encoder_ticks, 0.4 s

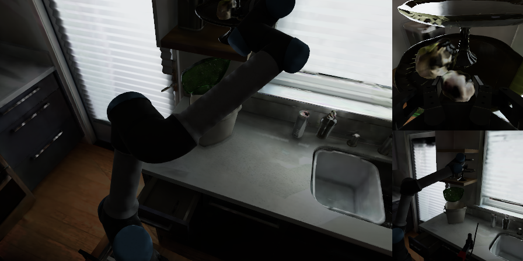R joints -212 -72 50 -106 -33 -46, 740 -57 679, 73 54 -43, 59 -81 -1, 47. Camera -204 -311 1029, 65 30 -70, 42 -91 0
-362,1232,2614,839,1674,1522,47

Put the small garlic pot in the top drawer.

-459,1123,2668,1015,1701,1383,7
